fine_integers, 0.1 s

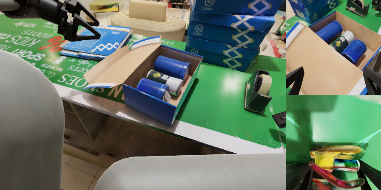R 277 -499 16, -6 -38 -92, 99 -13 -1, 63. L 499 193 267, 19 -84 -50, -98 -22 0, 88. Base. Camera 63 63 446, 67 -2 -74, -3 -100 0
27711,-49912,1585,21445,18833,-4334,6316,49942,19342,26733,17838,-14315,10317,8823,0,0,0

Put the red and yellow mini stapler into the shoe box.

27845,-48926,2035,21441,18982,-4164,5761,49942,19342,26733,17836,-14326,10313,9000,24,-20,1
